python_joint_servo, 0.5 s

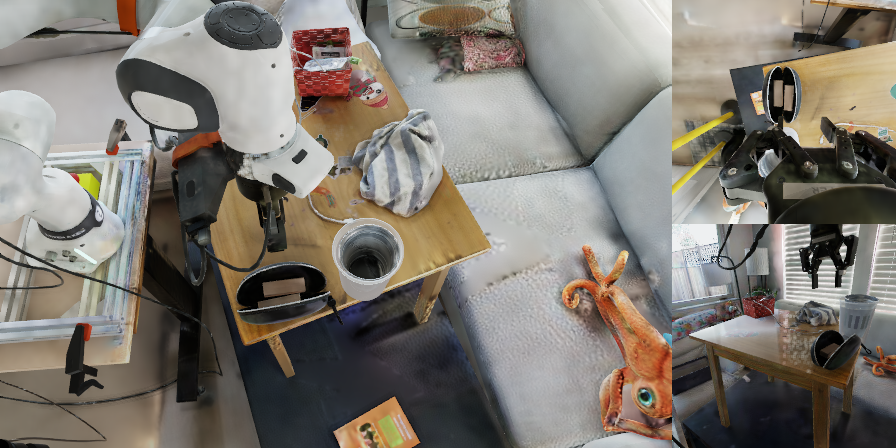R joints -7 -10 -13 -113 -10 104 -23, 468 -206 194, -4 -12 -99, -13 99 -11, 60. Camera 539 -530 838, 3 45 -89, 100 -8 0
arm.servo_j([-0.118, -0.172, -0.218, -1.977, -0.175, 1.813, -0.406])
arm.gripper.move(0.060)

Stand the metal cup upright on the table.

arm.servo_j([-0.146, 0.285, -0.250, -1.341, 0.062, 1.629, -0.370])
